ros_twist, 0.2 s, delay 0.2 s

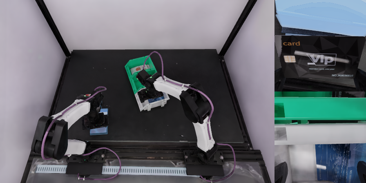R 339 -34 49, 20 3 -98, 33 -94 4, 86. L 152 262 44, -12 0 -99, 20 -98 -3, 84. Camera -170 11 970, 51 3 -86, 2 -100 -2

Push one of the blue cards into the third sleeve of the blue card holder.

right_twist: {linear: {x: 0.001, y: 0.001, z: -0.004}, angular: {x: 0.00, y: 0.00, z: 0.00}}
right_gripper: {position: 0.087}
left_twist: {linear: {x: 0.001, y: 0.002, z: -0.003}, angular: {x: 0.00, y: 0.00, z: 0.00}}
left_gripper: {position: 0.080}
